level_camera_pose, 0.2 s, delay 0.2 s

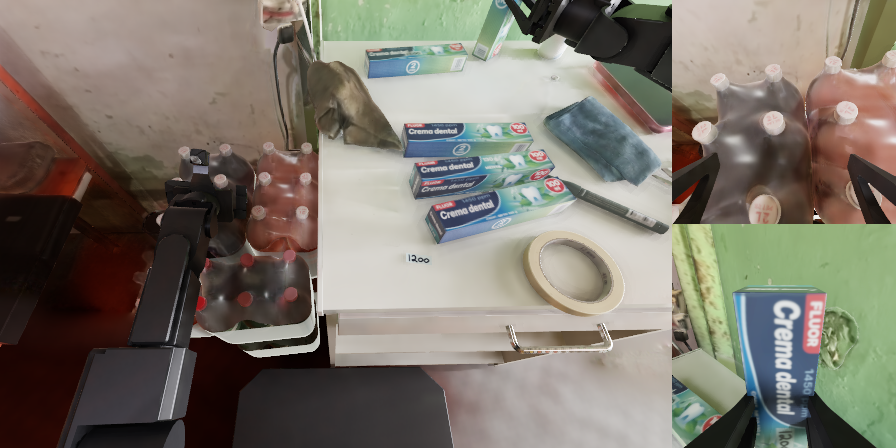R 303 231 586, -64 1 77, 77 -1 64, 32. L -253 512 388, -10 53 84, 99 15 2, 99. Base. Camera 341, 1 86 51, 100 -1 0
R576558396436501577577499564032 L437628347490553584599515502099 B500500500

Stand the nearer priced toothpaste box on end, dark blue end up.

R574558397435501576576500565025 L437628347490554584599515502099
